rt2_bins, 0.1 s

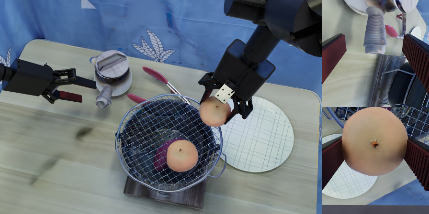R 456 -98 233, 1 19 -98, 48 86 17, 64. L 522 262 112, 29 -71 -63, 21 -60 77, 70. Camera -5 -47 1024, 49 9 -87, 17 -98 0

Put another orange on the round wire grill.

0 126 131 127 128 128 128 184 130 125 127 127 128 128 43
